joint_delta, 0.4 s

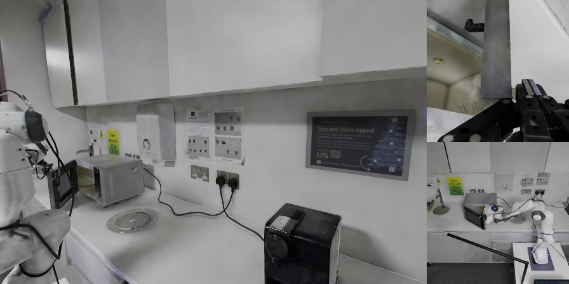R joints 109 9 -37 -113 -34 158 52, 697 -219 238, 53 -45 -72, 64 77 -2, 0. Camera -759 83 554, 63 -77 -13, -78 -63 -1

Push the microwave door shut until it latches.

R520467422440324483722499
